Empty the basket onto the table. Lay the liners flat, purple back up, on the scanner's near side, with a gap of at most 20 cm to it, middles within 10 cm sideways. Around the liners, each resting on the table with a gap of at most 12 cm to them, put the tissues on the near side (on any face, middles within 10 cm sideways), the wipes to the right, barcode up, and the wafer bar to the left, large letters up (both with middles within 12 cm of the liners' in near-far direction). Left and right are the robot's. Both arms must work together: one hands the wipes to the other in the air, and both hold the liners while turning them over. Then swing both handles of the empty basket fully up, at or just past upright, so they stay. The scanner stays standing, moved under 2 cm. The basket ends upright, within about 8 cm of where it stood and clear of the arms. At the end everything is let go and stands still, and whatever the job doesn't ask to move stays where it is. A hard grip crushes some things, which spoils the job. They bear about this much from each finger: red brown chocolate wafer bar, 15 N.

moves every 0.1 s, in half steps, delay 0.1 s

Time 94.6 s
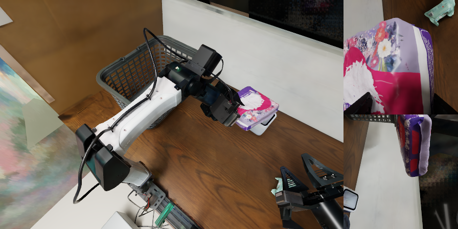C556 R580610288473503596496400501097 L552605320583553484445575465054

R479482545504492489500 L555510418526558484490
R489482534503498495500 L538502439520542487490
R497482538505504496500 L522488460513528487490
R498482545505506496500 L510476474509518485490
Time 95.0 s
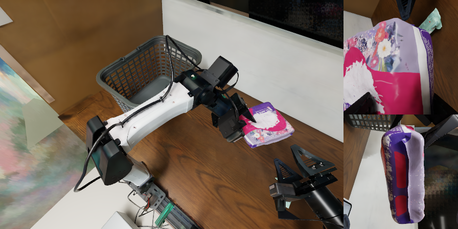C556 R576610293467503594491400500097 L558610312579554473440578482054

R500484536502506499500 L510472477506514488490
R505486535502508499500 L510474477503512488490
R502482534504508499500 L510474477503512488490
R502484537503508500500 L506476482502510490490
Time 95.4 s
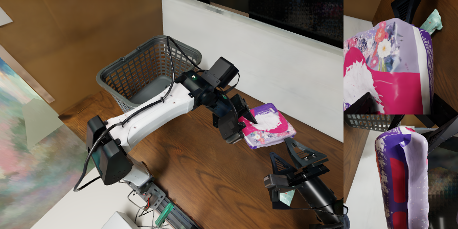C556 R574610298467503594491400500097 L558609311580553471442580485054

R506484526502508499500 L502482486501506494490
R507482525503508500500 L502484493
R506480523503506500500 L500486497
R503484526 L500486500
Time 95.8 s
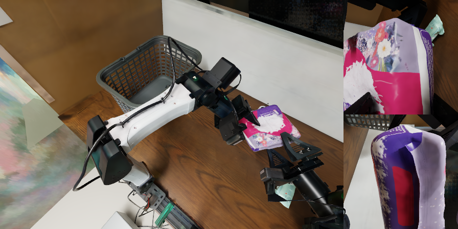C556 R573610302468503595490400500097 L559608310580551468443581487054

R503484523 L500486500
R503482523 L500488500
R503482523 L500490500
R505482519 L498494501
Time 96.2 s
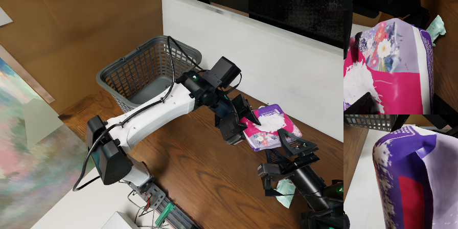C556 R572610305468504595490400501097 L559607309580550468444582488054

R507482512 L498494501
R508482509
R506482508
R506482508
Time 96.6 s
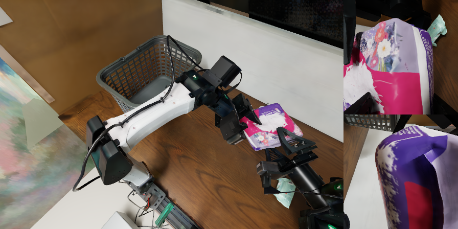C556 R572610305468504595490400501097 L559606310581550468444582488054

R506482508
R505488506
R504494505
hold
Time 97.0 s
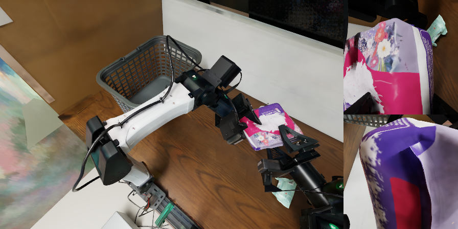C556 R573608306470502595490401499097 L559606309581550468444582488053

hold
hold
hold
hold
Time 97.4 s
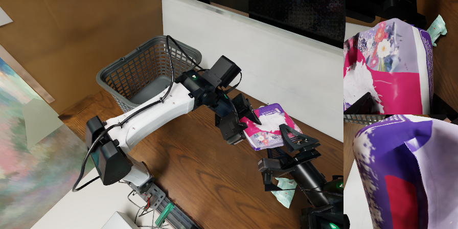C556 R573608307470502595491400499097 L559606309581550468444582488053

R500502500500500500460
R500502500500500500460
R500500500500500500460
R499500498500500500460
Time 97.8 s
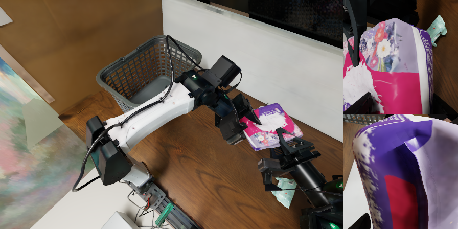C556 R573608307470502595491400499045 L559606309580551469444582488053

R500504500500500500471
R499506498499500498483 L502502499500500500493
R499508498499500498483 L502502499500500500493
R499506498499500498483 L502502499500500500493
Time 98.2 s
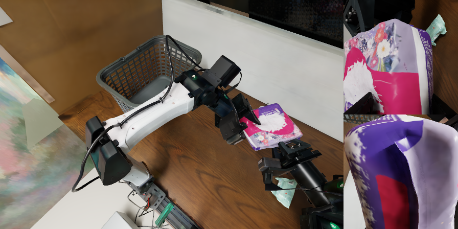C556 R573607307471502596491400499034 L559606310581551469444582488051

R499506498
R499506498
R499506498
R499506498
R499506498
R499506498
R499506498
R499506498
R499506498
R499506498
R499506498
R499506498
R499506498
R499506498
R499504498
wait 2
L498500501500500500540
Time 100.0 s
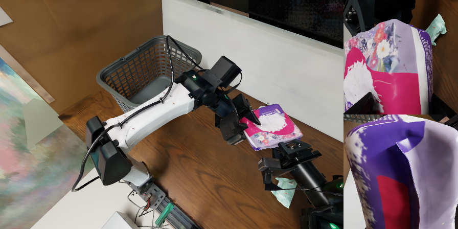C556 R573608307471502596491400499034 L559606309580551469444582488051

R497504500 L498500501500500500540
R496490495500486503490 L488500492497504490528
R495470494503474507490 L479504483493506482508
R491464492500462510490 L472508478491510479500
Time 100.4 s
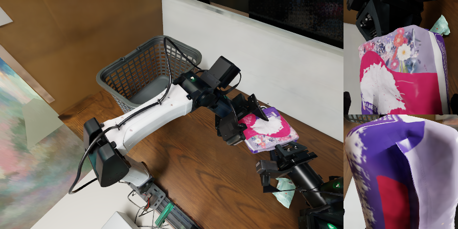C556 R572612306466505594489401502033 L558605307583545468449586490096

R491454492502458512490 L473508483490510478500
R491446489503456510490 L480504491490508478500
R489446486502454512490 L485504494491508479500
R490452488502458512490 L492504506491514479500
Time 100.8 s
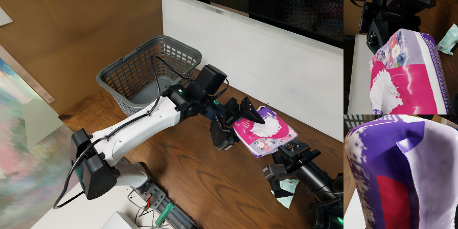C556 R571610305450505587492400501033 L555603305587532463463593492097

R490456488500464510490 L499506518491518479500
R490462488499466511490 L508506522494522477500
R489464486499466508490 L515508519495524478500
R494470489499474508490 L510514512492516491500
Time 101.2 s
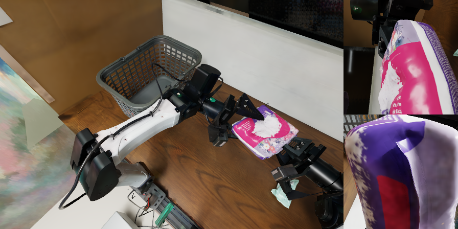C556 R570606304437503578496400500033 L556600306587516454480598496097

R497470490498478507490 L509514511492514493500
R501470492499480506490 L511512514495512491500
R502470493499480506490 L515516519495512491500
R505472496498482507490 L513524520491512495500
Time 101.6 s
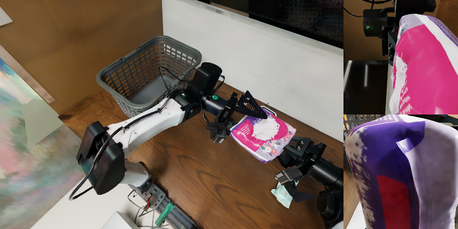C556 R568605302428502569498400501033 L558597306583506444494600503097

R507468497499484506490 L515524522491512495500
R507468497499484506490 L514526524488512497500
R510472500497490505490 L512530521482506509500
R511478501494494505490 L509536521473500521500
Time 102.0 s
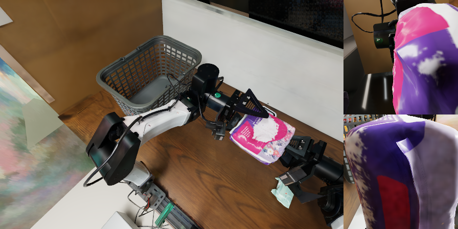C556 R567604301422501563499400500033 L559596306577499436507599507097

R512476503 L506528521481496518500
R515474506 L508526522487494513500
R516476507 L509526524490492510500
R514482504 L512522524492492506500
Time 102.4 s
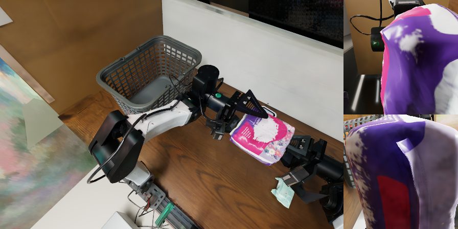C556 R567602301421501561500400501033 L559598306576500435501600501097

R510492502 L511518520495492504500
R504496502 L508514514494494505500
L505508509497494503500
L503504507
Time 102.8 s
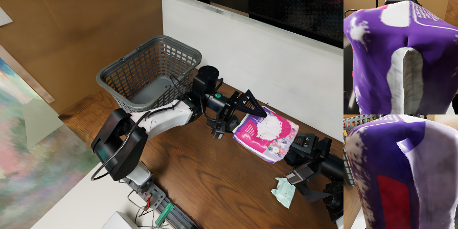C556 R568601301421501562501400502033 L559599308577500436500600500097

L504504505
hold
hold
hold
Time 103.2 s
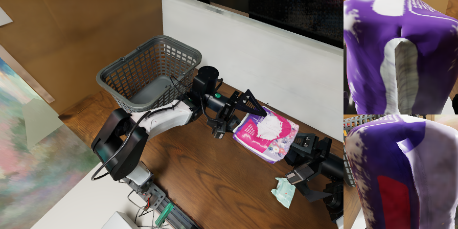C556 R568601301421501562501400502033 L560600309578500438500600499097

hold
hold
L499500498500502500460
L499500498500502500460
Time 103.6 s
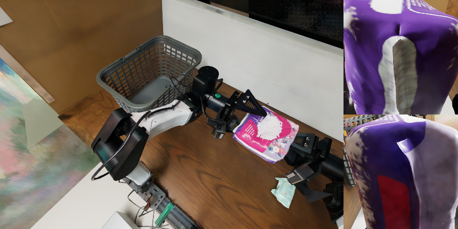C556 R568601301421501562501400502033 L560600309578500438500600499087

L499500498500502500460
L499498498500502500460
R499494498 L499500498500502500469
R497492497504500499487 L497498497502502499478
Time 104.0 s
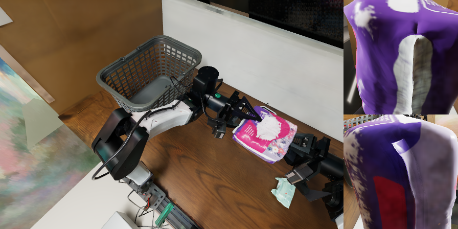C556 R568602302421501561501400503029 L560600309579500438499600498038

R497492497504500499487 L497498497502502499478
R499494496500500500488 L497500497500502500479
R499496496464502529490 L499502498464502529490
R497496497430502556490 L500502497430502556490
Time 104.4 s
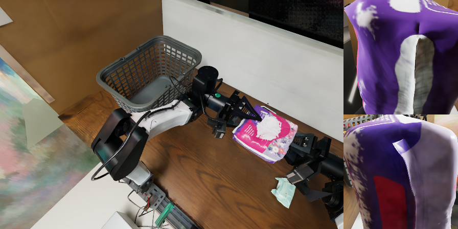C556 R568602302421500561503400505029 L560600309579500439497600496038

R499496498400502577490 L500500497400502577490
R499496498386502589490 L499500498388502587490
R499496498380502594490 L499500498380502594490
R500496500377502596490 L499498498377502596490
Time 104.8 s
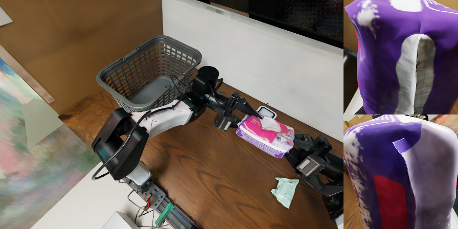C556 R568601301421500561539423551029 L560600309579500438461577450038

R500496500374502599490 L499498498375500597490
R500498500374502599490 L499498498374500599490
R500498500372502600490 L499496498374500599490
R500500500372502600490 L499496498374500599490
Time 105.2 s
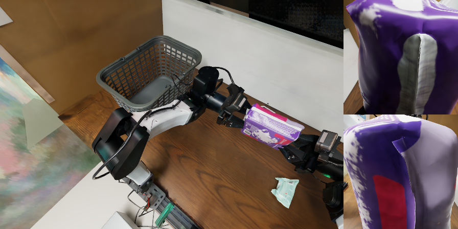C556 R568600301421501561561490579029 L560601309578500438438510422038

R501500502372502600490 L499496498374500599490
R501500502372500600490 L500494500374500599490
R501502502372500600490 L500494500374498599490
R501502502372500600490 L501494502375498600490
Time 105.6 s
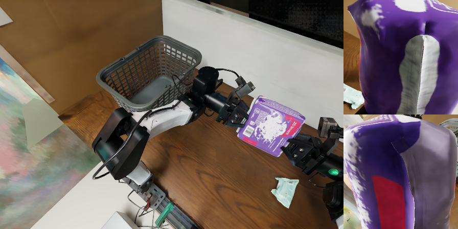C556 R569599302421501561548564561029 L560601309578500437452436440038

R501504502372500600490 L503496503377496599490
R501504502372500600490 L503494503378496598490
R501504502408502571490 L505494506414494569490
R501506502444502545490 L506498508447494543490
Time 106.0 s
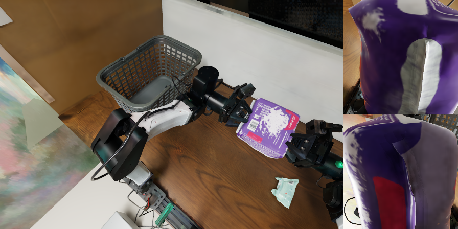C556 R569600302421501561509599511029 L559601308577501436492401490038

R501506502472502523490 L508498507475494520490
R501506502484500513490 L508496507489494509490
R501504502492500506490 L506496508495494504490
R501504502495500504490 L506498508
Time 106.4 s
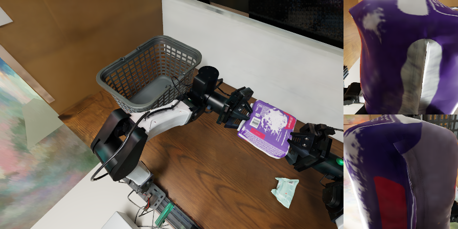C556 R569600302421500561500600499029 L559601308577501436502400501038

R501504502 L506498508
R501504502 L506498508502494496490
R501504502 L508498507502494496490
R500504500 L506500508
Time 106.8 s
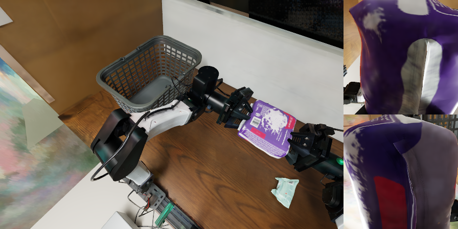C556 R569600302421500561499600499029 L559600308577500436502400502037

R500506500 L505502506
R500506500 L505500506
R500506500 L505502506502496499539
R500506500 L505502506502496499539
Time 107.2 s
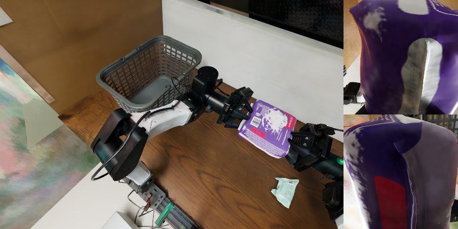C556 R569600303421500561499600499030 L560601309578500437502400502050

R500506500 L503500503503498497526
R500506500 L496494495
R500506500 L494494492502506499500
R500506500 L494494492502506499500
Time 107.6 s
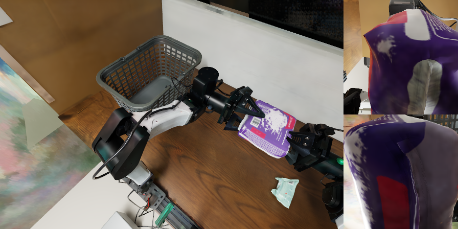C556 R569600303421500561499600499031 L561601310580500440502400502075

R500506500 L494494492
R516504510500512500490 L503494516502488499500
R532506521498524501490 L510494541502472499500
R547504529498536501490 L516494562502458499500
R552502533500542500490 L520488573505448496500
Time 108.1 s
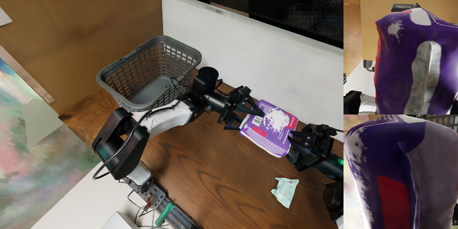C556 R572600304424500566499600498031 L562602313583501444503400503075

R555498533502544499490 L521486578506444498500
R555494533503544497490 L521484581507442497500
R547494527502540496490 L490482580514454502500
R538496521500536497490 L460480578522466508500
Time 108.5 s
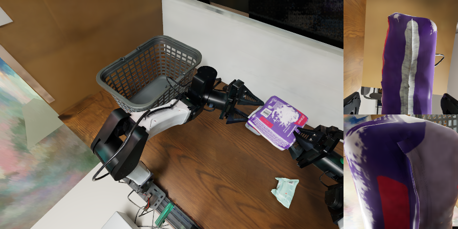C556 R580602309439501579498600497031 L565604324594504466506400505075

R532496515502534496490 L439466574533476509500
R521490507505524496490 L458446544540488496500
R508500501502524496490 L455440533546494497500
R500510497500524497490 L445452531541494506500
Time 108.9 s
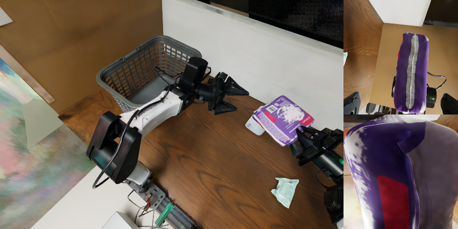C556 R585605312452504588497600494031 L556607336597517481518402503075

R496514498501526494490 L434454543543492506500
R490518500499526496490 L431446542552496504500
R486520498499528496490 L430448541552498507500
R488520497499528496490 L434452540553498509500
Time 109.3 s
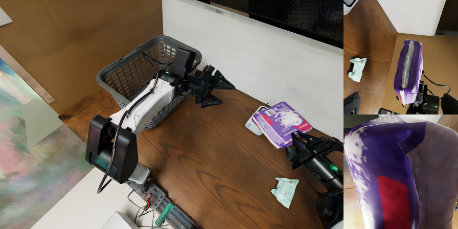C556 R585612311464508593496599490031 L543605343595530490530405496075

R490520498501528494490 L438462547552498510500
R493518498501528494490 L439474554548498512500
R493520498501528494490 L434478561548496515500
R496504498503522495490 L458480544540500509500
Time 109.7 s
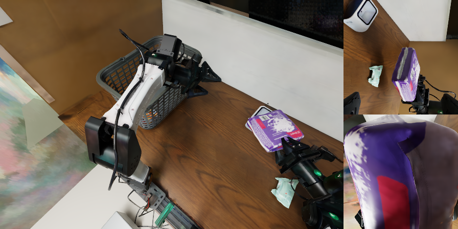C556 R583620311476513596495599485031 L532603350592539499538409484076

R496504498503522495490 L457480545539500510500
R493506498502524496490 L449482546534498514500
R489514496499524496490 L435484560537494517500
R495504497502520496490 L455486546533498512500
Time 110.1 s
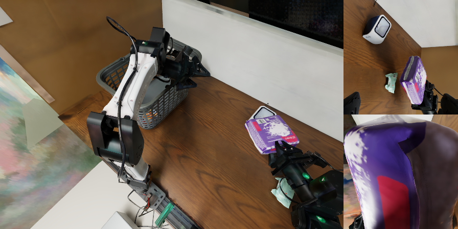C556 R582626310486517598495598482031 L523602358589545507546415474076

R497502497503522497490 L454490545531500513500
R495506497503524497490 L447494545527498514500
R491516495502526499490 L434496558529496517500
R496506495503522500490 L453494543524498514500
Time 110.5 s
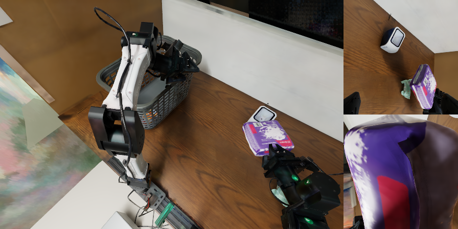C556 R580631310496520598495598480031 L514603365585551514553422467076

R502506496501524502490 L453500540525500516500
R500510497501524502490 L443504541525500518500
R495520497501526502490 L430510551525498521500
R497514497501522502490 L449506538521500517500
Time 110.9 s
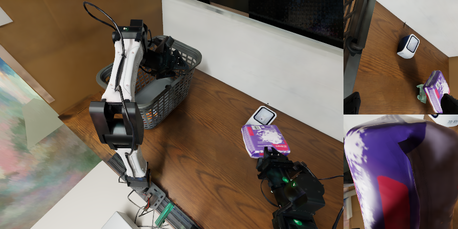C556 R580635309506521598494598479031 L504605372580557521560430462076

R500524497497524503490 L451512534519502521500
R499530498497526503490 L445516534519504523500
R495538497495526504490 L430524541520502525500
R500530497497522503490 L448520531516502520500
